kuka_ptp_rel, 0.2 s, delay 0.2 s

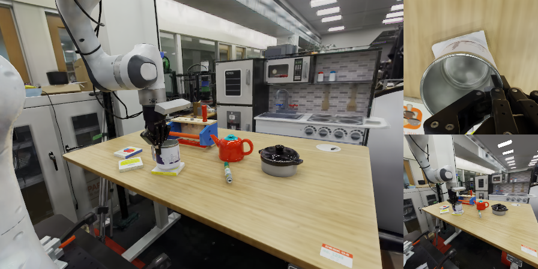R joints 16 6 -3 -143 1 149 -81, 455 103 92, -1 -1 -100, -100 -4 1, 6. Camera -20 -415 348, 79 55 -29, 55 -83 -6

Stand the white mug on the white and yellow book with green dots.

PTP_REL {A1 -0.04, A2 -0.01, A3 -0.04, A4 -0.10, A5 0.01, A6 0.16, A7 -0.18}
GRIP(0.0)
